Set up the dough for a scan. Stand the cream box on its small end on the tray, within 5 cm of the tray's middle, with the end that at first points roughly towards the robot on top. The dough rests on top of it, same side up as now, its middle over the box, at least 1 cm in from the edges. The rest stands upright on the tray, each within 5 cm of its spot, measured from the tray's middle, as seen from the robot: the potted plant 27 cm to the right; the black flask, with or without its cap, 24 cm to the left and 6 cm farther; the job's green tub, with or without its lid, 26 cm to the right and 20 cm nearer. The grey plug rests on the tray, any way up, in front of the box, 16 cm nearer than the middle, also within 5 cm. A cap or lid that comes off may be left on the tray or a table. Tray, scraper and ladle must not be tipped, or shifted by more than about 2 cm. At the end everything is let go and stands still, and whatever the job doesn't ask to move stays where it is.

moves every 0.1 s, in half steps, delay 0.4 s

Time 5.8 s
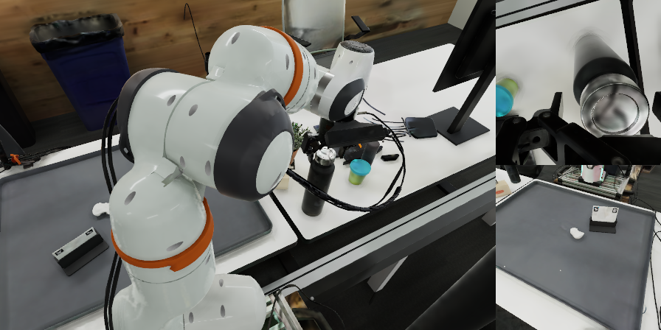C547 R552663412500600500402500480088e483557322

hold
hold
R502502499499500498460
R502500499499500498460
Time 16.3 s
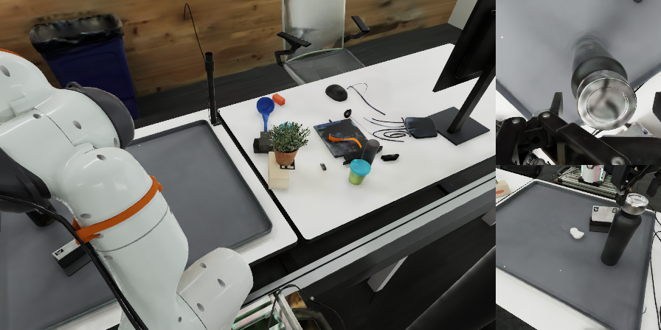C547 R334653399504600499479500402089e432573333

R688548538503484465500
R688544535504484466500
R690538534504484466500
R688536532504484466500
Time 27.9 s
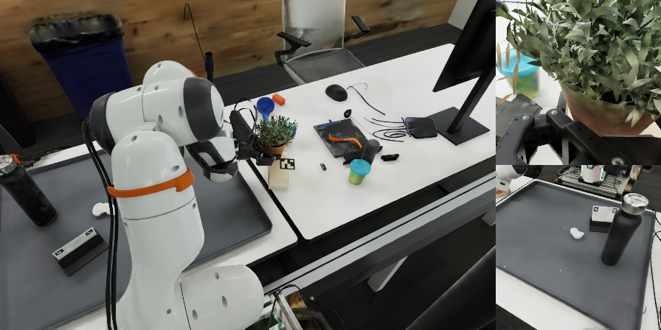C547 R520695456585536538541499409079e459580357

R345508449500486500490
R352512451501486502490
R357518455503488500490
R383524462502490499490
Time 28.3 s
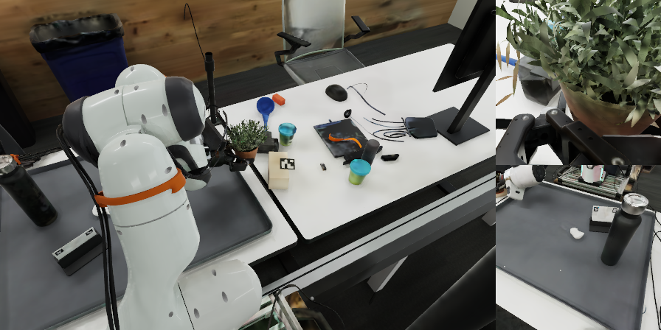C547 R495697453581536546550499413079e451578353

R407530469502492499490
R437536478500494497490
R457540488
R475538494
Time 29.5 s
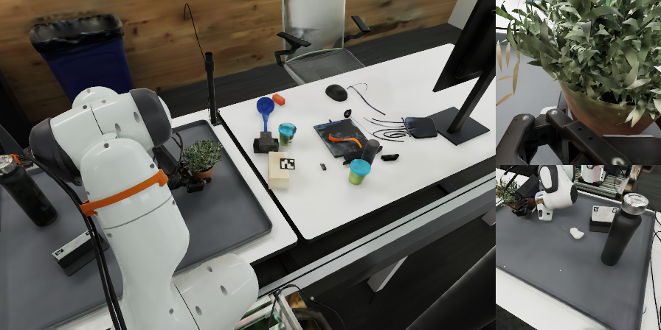C547 R459712444575537555560499420079e437586353

R495500497
R495500497
hold
hold
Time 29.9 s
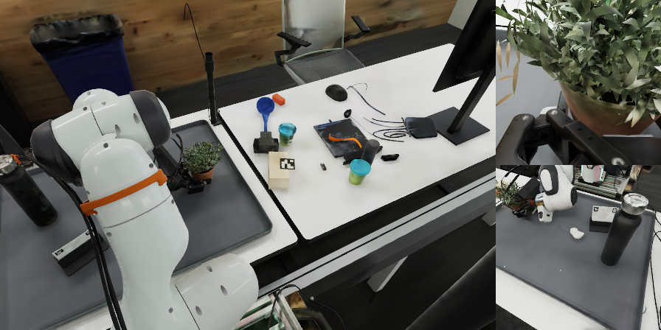C547 R459714444575536555559499420079e437587354

hold
hold
hold
hold
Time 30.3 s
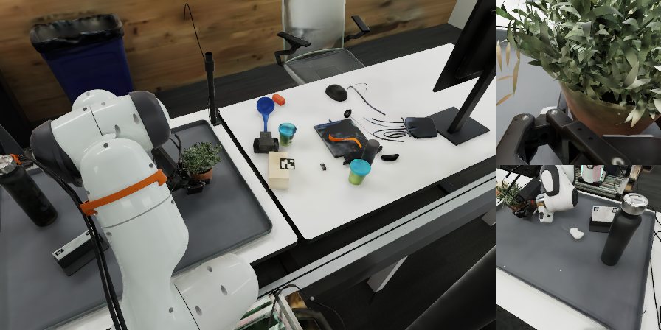C547 R458714444575536555559499419079e436587354

hold
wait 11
R494500499
R492500499
R492500499
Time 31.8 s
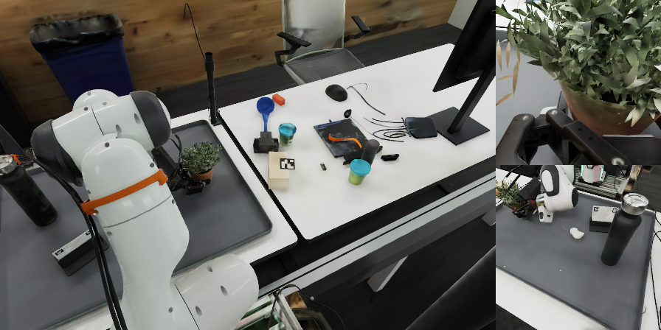C547 R459714444576536554559499419079e437587354

R492500499
R493500498501498502514
R493500498501498502510
R493500498501498502510
R496500498
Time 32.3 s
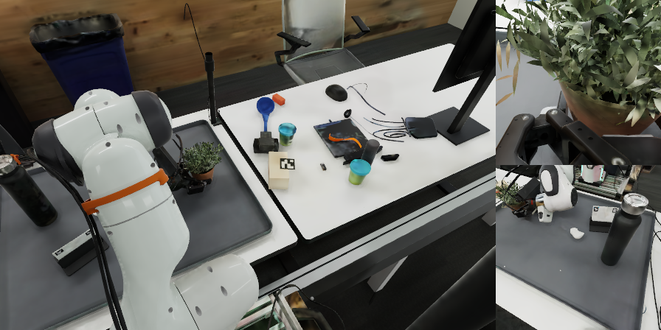C547 R459714444576535555559499419079e437587354

hold
R506500498
R509500498
R509500498
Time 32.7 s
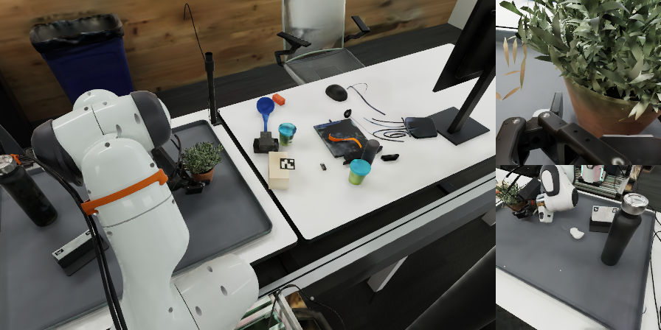C547 R458714444575535556560499420089e437587354

R507500499
R504500499
hold
hold
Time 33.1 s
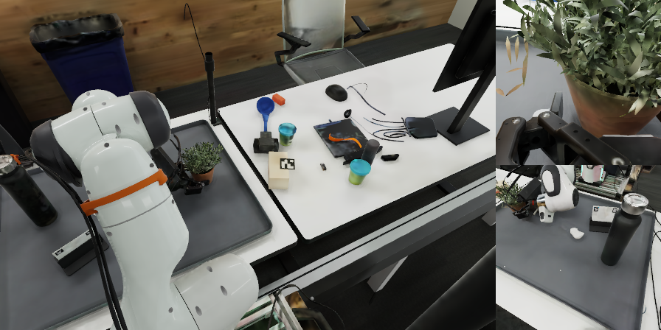C547 R458714444575535556560500420089e436587354

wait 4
R480490485
R462482471
R431464435500504503500
R409448404504510505500
R425440363511528517500
R451438335517544528500
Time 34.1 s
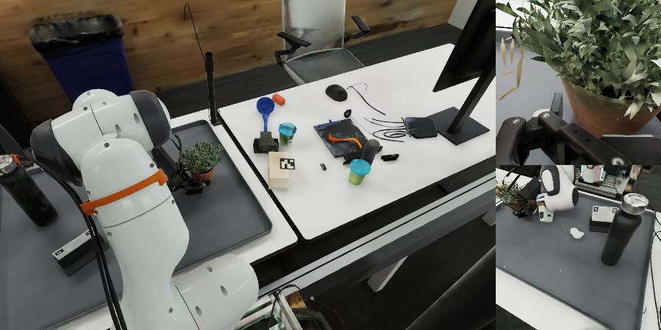C547 R457713443574536556560500420089e436586352

R494442327522558538500
R522444330523564543500
R557444353526568546500
R578446373526568546500
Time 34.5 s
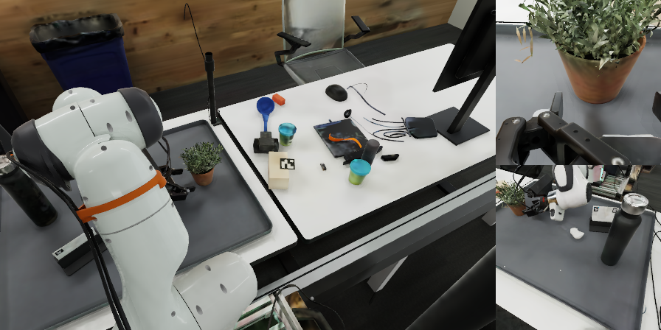C547 R444708428576542550552509415089e437579345

R609452406525568551500
R632454432526568553500
R645458467525568554500
R646462492526568556500
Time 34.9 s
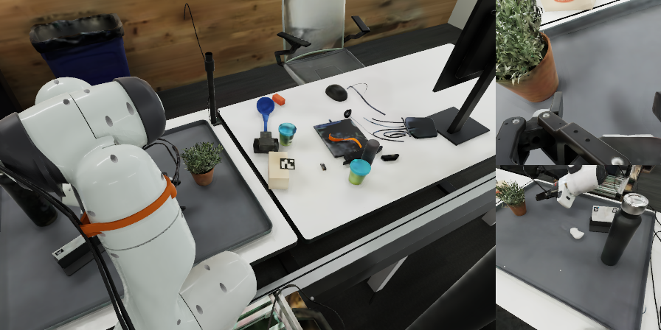C547 R449701407578554531518529406089e445568335

R635468516526568556500
R624474535526568553500
R614480551525566551500
R608484563525564551500
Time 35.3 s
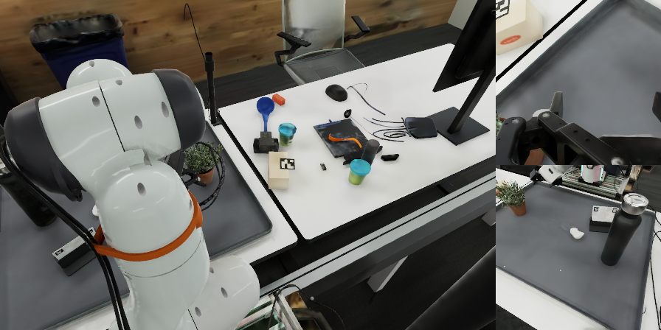C547 R470696401569571514476541412089e460558325

R605488578524564550500
R606488592523562548500
R607490604523562548500
R609498613521560547500
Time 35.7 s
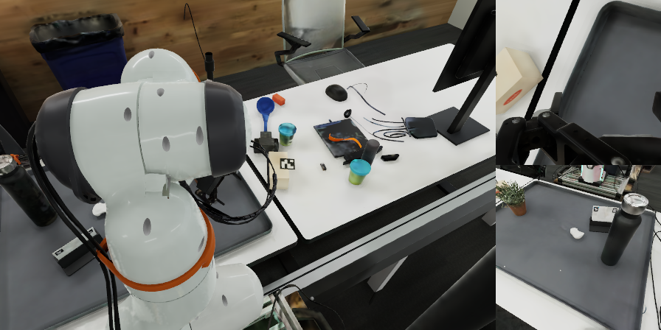C547 R490692407549587505436540435089e472555319

R605506614519556544500
R599512613518552539500
R581516599513542533500
R562518589511532527500
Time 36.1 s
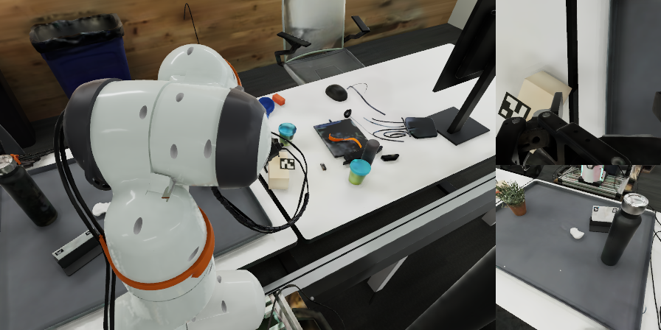C547 R506688418524597505408525468089e476556321

R540520573507522522500
R525518561504516518500
R509518547500508513500
R496516534497500510500
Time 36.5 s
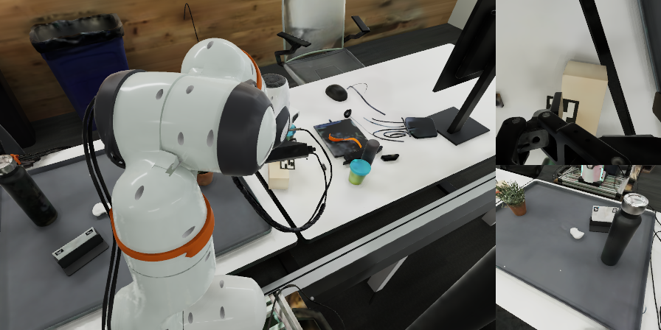C547 R521686430508599512400508497089e478559329

R489516524496496508500
R485516520495494507500
R485514517495494507500
R487514516495494507500
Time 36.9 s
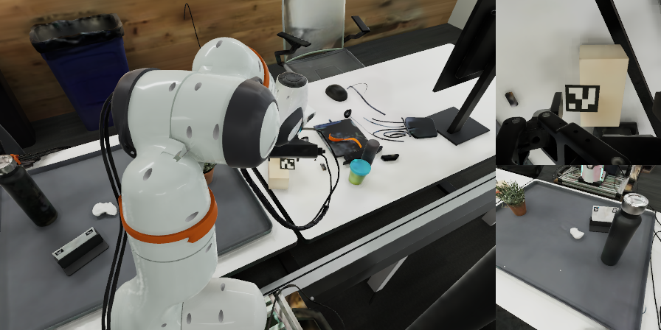C547 R526687435504599516400503506089e480561334

R491514515495496504500
R497510512
R501506507
hold
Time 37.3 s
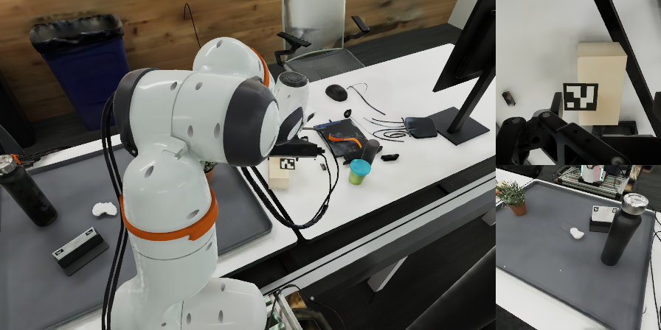C547 R525687436502599515400501505089e480562335

hold
R500496497
R498496497
R498496497
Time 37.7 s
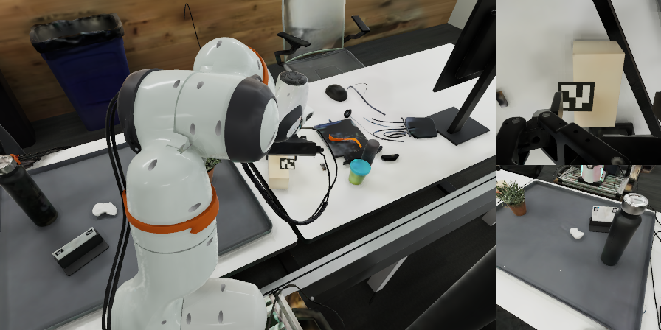C547 R524689438501599513400500504089e480564338

R498496497
R498496497
R498496497
R498496497
R498496497
R498498497
R496498495
R496500495
R496500495
R496502495
